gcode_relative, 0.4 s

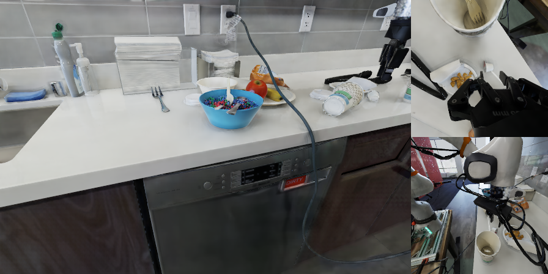R 454 -222 90, 0 -1 -100, -55 84 -1, 48. Camera 197 662 248, 73 -46 -50, -54 -84 0

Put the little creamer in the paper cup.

G91 G1 X0.1 Y0.5 Z-0.1 A0.0 B0.0 C0.0 S48.0
